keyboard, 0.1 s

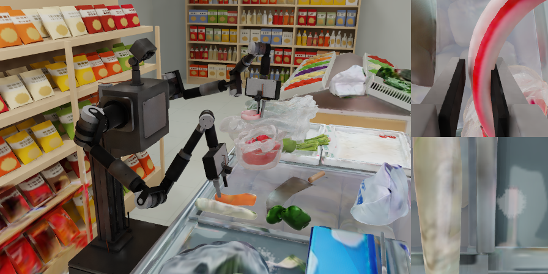R 66 718 1384, 21 98 -7, -33 0 -94, 81. L 248 529 1750, -8 99 -15, -84 1 54, 13. Base. Camera 877, 0 34 94, 100 0 0

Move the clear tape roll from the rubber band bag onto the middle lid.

R> x1 L> d4 f27 s11 k1 l1 x6
